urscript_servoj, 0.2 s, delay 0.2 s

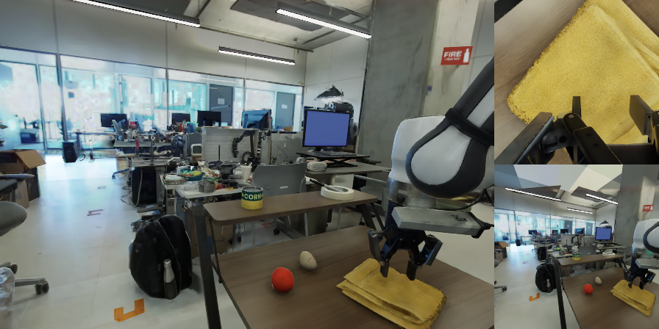R joints 3 40 -1 -117 -1 157 35, 581 22 63, 0 -1 -100, 52 85 0, 52. Camera 272 541 385, 90 -40 -18, -40 -92 4
servoj([0.0566, 0.7022, -0.0242, -2.0358, -0.0215, 2.7478, 0.6092])
rq_move(105)

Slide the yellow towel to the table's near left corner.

servoj([0.0402, 0.7440, -0.0182, -2.0046, -0.0179, 2.7594, 0.5910])
rq_move(106)
